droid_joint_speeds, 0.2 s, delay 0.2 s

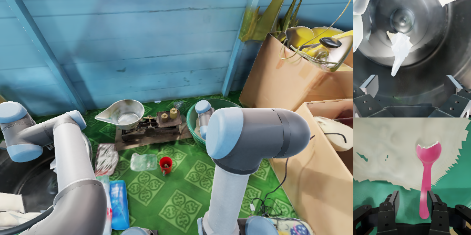R joints -182 -67 117 -144 -119 -14, 533 -231 200, 4 -50 -87, 18 -85 49, 37. L joints -147 -88 100 -119 -79 -141, 376 678 362, 15 31 -94, 5 94 33, 85. Camera -43 71 1008, 66 -4 -75, -4 -100 1

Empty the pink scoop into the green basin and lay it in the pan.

[0.01, 0.00, -0.02, 0.02, -0.02, 0.03, 0.56, 0.00, 0.00, 0.00, 0.00, 0.00, 0.00, 0.00]
